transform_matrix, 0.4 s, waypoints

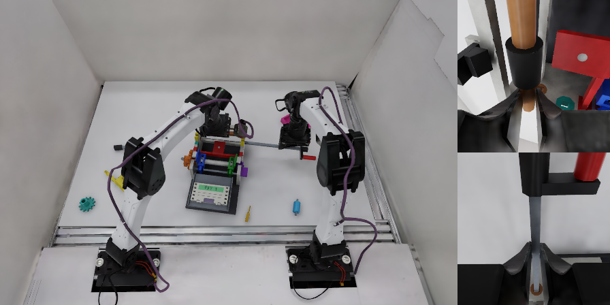R 389 -221 86, -1 -5 -100, -99 15 1, 8. L 432 49 121, 30 -14 -94, -94 11 -32, 17. Camera -170 -14 946, 53 -1 -85, -1 -100 0
right matrix: -0.153 -0.988 -0.014 0.389 -0.987 0.153 -0.052 -0.221 0.054 0.006 -0.999 0.086; gripper: 0.008
left matrix: -0.154 -0.941 0.301 0.432 -0.983 0.115 -0.145 0.049 0.102 -0.318 -0.943 0.121; gripper: 0.017

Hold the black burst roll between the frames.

right matrix: -0.153 -0.988 -0.014 0.389 -0.987 0.153 -0.052 -0.222 0.054 0.006 -0.999 0.086; gripper: 0.000
left matrix: -0.160 -0.946 0.283 0.430 -0.982 0.124 -0.139 0.049 0.096 -0.301 -0.949 0.104; gripper: 0.000
